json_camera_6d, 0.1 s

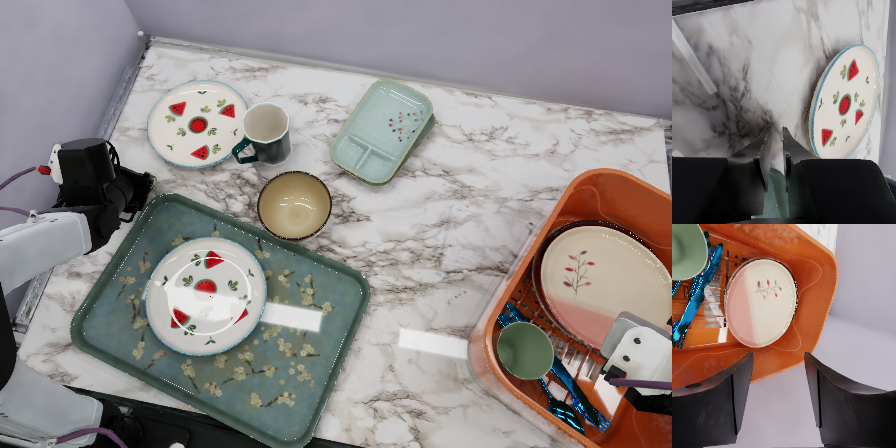R 376 120 479, -8 -36 93, 24 -91 -33, 60. L -362 -83 818, -21 -40 89, 45 -85 -28, 12. Camera 751, -1 -36 -93
{"right": {"position": [0.376, 0.120, 0.479], "rotation": [-0.966, -0.198, -0.166, 0.244, -0.910, -0.334], "gripper": 0.060}, "left": {"position": [-0.362, -0.083, 0.818], "rotation": [-0.871, -0.338, -0.356, 0.445, -0.850, -0.281], "gripper": 0.012}}

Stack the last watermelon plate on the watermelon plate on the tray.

{"right": {"position": [0.376, 0.118, 0.479], "rotation": [-0.967, -0.192, -0.165, 0.238, -0.910, -0.339], "gripper": 0.060}, "left": {"position": [-0.346, -0.115, 0.784], "rotation": [-0.918, -0.338, -0.209, 0.392, -0.856, -0.337], "gripper": 0.038}}
